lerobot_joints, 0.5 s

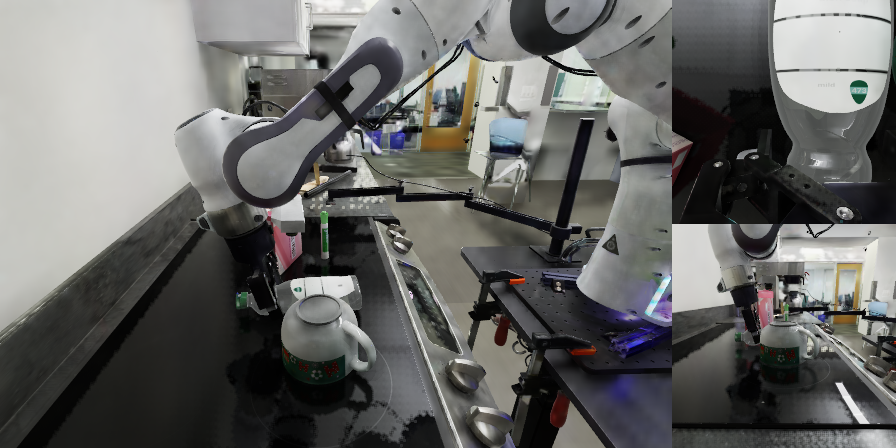R joints 0 52 1 -77 -2 113 -5, 661 2 20, -28 -3 -96, -11 99 0, 88. Camera 573 511 403, -3 -91 -40, -100 4 0
{"j1.pos": 0.4, "j2.pos": 51.7, "j3.pos": 0.6, "j4.pos": -76.9, "j5.pos": -2.3, "j6.pos": 113.2, "j7.pos": -4.9, "grip.pos": 99}

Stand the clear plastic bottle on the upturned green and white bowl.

{"j1.pos": 0.4, "j2.pos": 51.7, "j3.pos": 0.6, "j4.pos": -77.0, "j5.pos": -2.3, "j6.pos": 113.2, "j7.pos": -4.6, "grip.pos": 55}
